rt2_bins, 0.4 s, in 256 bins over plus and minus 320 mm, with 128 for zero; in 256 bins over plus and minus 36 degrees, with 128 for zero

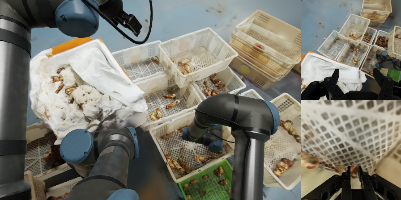R 548 -234 31, -4 -33 -94, 99 -11 0, 22. L 378 291 857, 48 0 -88, -2 -100 -1, 88. Camera 0 -84 1250, 42 31 -85, 59 -80 0

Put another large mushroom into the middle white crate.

0 132 152 158 135 126 150 189 128 128 128 128 128 128 0
